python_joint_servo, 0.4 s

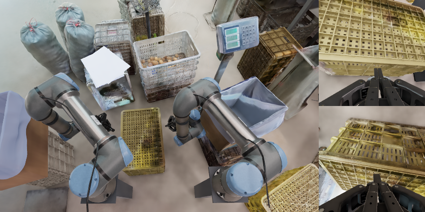R joints -60 -183 -98 35 119 116, 464 -35 367, 6 60 -80, -98 -13 -17, 0. L joints -48 -170 -97 -38 68 129, 435 395 363, -14 -63 -77, -97 -7 24, 2. Camera -81 3 1733, 47 1 -88, -1 -100 -2
right.servo_j([-1.043, -3.191, -1.714, 0.612, 2.083, 2.017])
right.gripper.move(0.000)
left.servo_j([-0.830, -2.968, -1.697, -0.656, 1.194, 2.258])
left.gripper.move(0.002)

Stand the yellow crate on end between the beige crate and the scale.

right.servo_j([-1.039, -3.219, -1.689, 0.631, 2.081, 2.045])
left.servo_j([-0.832, -2.985, -1.680, -0.655, 1.192, 2.256])
left.gripper.move(0.001)
